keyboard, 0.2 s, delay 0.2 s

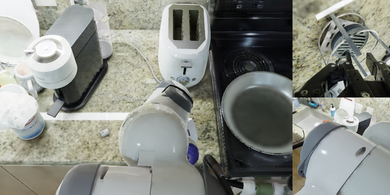R 18 955 450, -22 77 60, -86 -44 26, 31. Camera 1047, 0 87 50, 100 0 0

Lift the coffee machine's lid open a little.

> a13 r21 s15 k3 e1 j2
